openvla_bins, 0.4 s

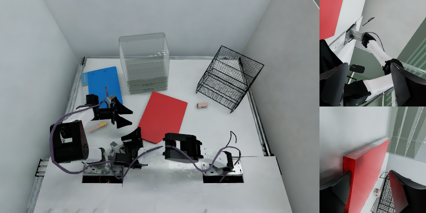R -117 148 972, -15 -63 76, -6 -76 -64, 62. L -150 52 877, 95 -7 29, 14 -75 -65, 71. Camera 965, 0 -48 -88

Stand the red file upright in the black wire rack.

128 128 128 129 127 128 122 128 128 128 128 128 128 198
